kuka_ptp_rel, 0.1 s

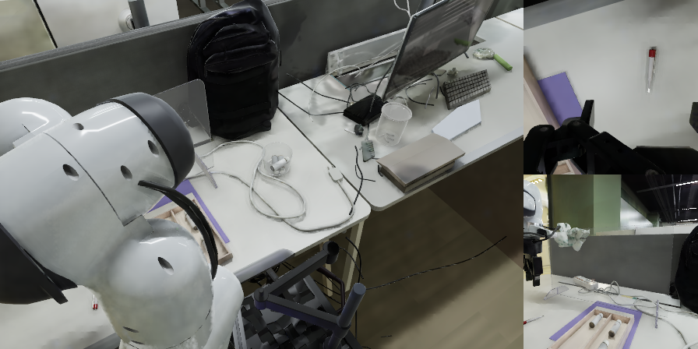R joints 29 -7 -9 -158 -2 152 38, 365 137 171, 0 0 -100, 29 96 0, 89. Camera -211 -25 981, 58 -33 -75, -50 -87 0

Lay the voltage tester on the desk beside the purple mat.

END
